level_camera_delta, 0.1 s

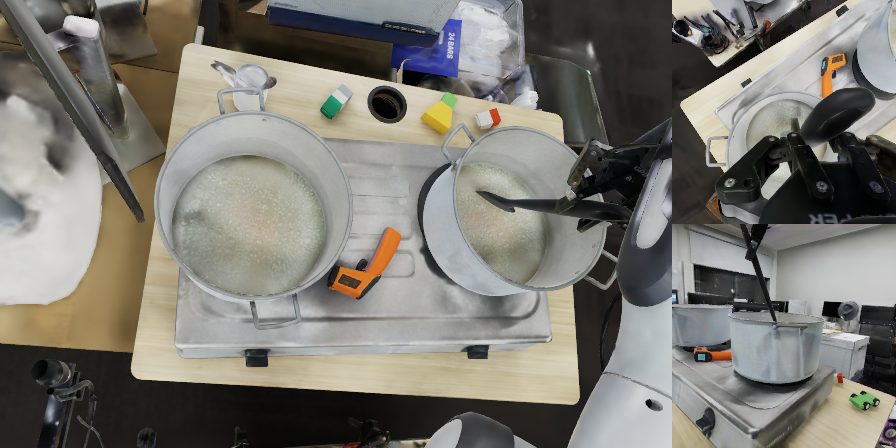R 442 533 179, -22 95 -23, -82 -5 58, 34. Camera 983, 23 94 26, 97 -23 0

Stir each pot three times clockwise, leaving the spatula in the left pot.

R530499480493501489466
